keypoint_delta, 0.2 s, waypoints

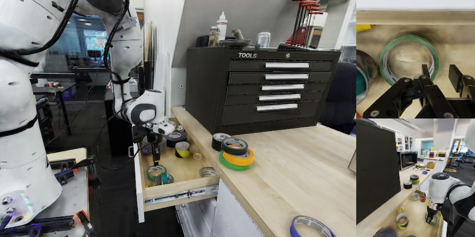R -98 494 707, 0 100 0, -26 0 96, 30. Camera 388, 1 36 93, 100 -2 0

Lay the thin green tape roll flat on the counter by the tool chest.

R498500497501499495499500504
